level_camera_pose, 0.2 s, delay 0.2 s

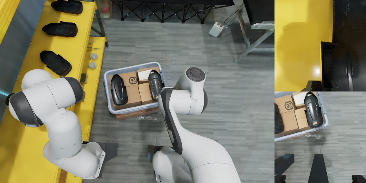R 220 777 238, 2 100 -2, 100 -2 -6, 78. L -628 996 209, 0 100 0, 11 0 99, 2. Camera 1120, 0 94 33, 100 0 0
R555694309502600498600498494078 L343749302500600500511500599002

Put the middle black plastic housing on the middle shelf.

L334756300500600500505500600000
